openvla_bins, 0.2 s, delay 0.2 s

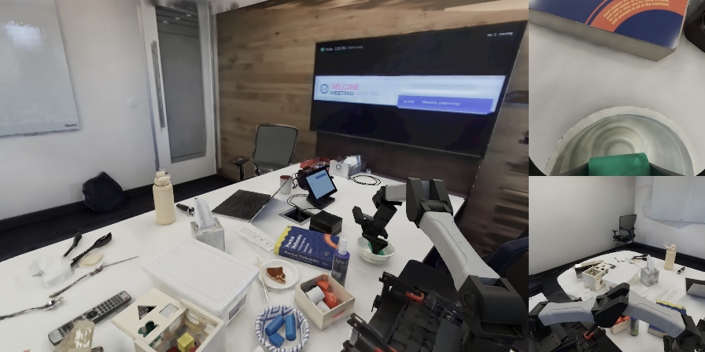R 450 291 1050, -33 84 43, 15 -41 90, 59. Camera 669, 3 -94 -34

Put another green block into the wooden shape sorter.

128 109 120 129 129 128 61
